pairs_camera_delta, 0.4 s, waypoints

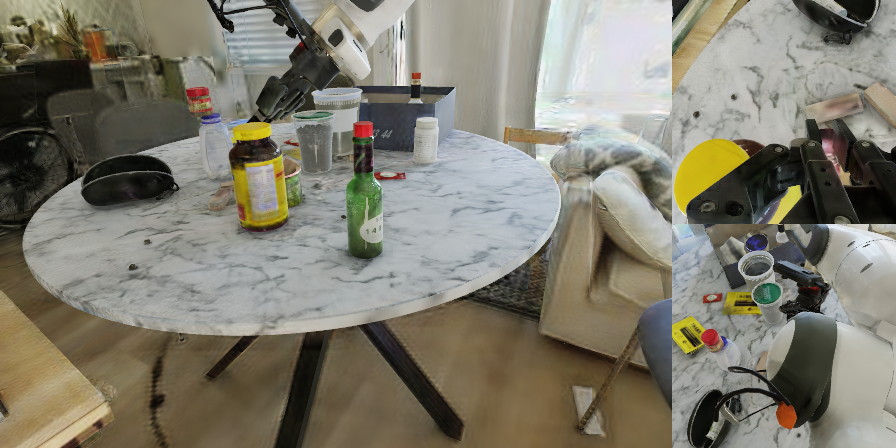R -134 -165 659, -73 65 24, 18 -15 97, 18. Camera 280, -5 -89 -44

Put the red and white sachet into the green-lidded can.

position x=+14 y=+21 z=+15 rotation rx=+1.3 ry=+0.5 rz=+0.3 grip=-18
